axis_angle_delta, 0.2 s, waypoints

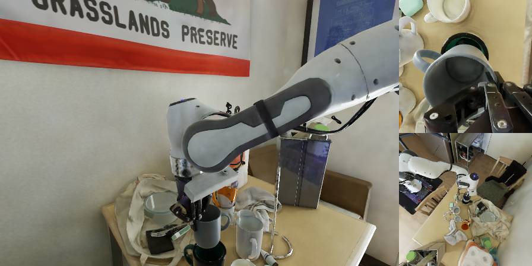R 644 282 198, -2 -10 -99, 1 99 -10, 6. Camera 263 565 562, 77 -60 -21, -61 -79 1

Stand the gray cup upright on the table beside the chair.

position: -0.3 -0.2 2.6; rotation: 0.36 0.58 0.74 1.1; gripper: 0.0
